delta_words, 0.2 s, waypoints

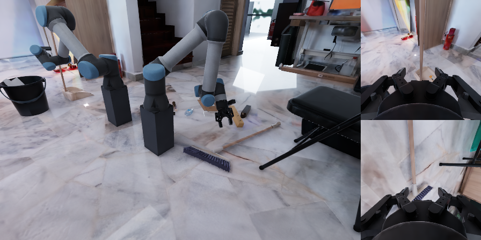R 284 606 997, 15 77 -62, 46 -61 -65, 85. L -1145 370 1711, -21 50 84, 98 4 22, 85. Camera 770, 0 49 87, 100 0 0

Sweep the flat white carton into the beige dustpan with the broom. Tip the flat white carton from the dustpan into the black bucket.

R up 1 tipaway 0 close 1 L up 6 away 1 tipaway 0 open 1
